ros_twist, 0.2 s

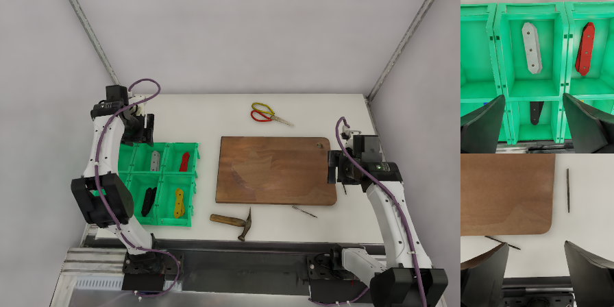R 250 -306 176, 55 -1 -83, -1 -100 0, 70. L 371 365 188, 41 -1 -91, 0 -100 0, 70. Camera -153 13 975, 52 4 -85, 3 -100 -3

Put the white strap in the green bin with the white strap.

finished: true
